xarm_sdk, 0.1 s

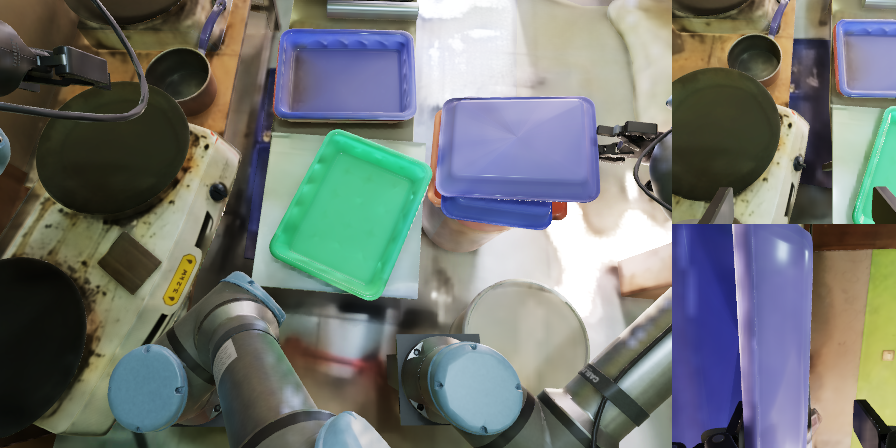R 512 -626 113, 27 96 -10, 2 10 99, 70. L 370 287 529, 44 -2 -90, -1 -100 2, 88. Camera 40 -51 945, 31 2 -95, -1 -100 -2
right.set_servo_cartesian([512.1, -626.4, 112.9, 95.9, 0.4, 164.0])
right.set_gripper_position(675)
left.set_servo_cartesian([370.3, 287.0, 529.0, 179.0, -26.2, -0.4])
left.set_gripper_position(850)

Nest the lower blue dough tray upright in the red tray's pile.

right.set_servo_cartesian([512.2, -622.3, 126.1, 94.6, 0.0, 164.1])
right.set_gripper_position(677)
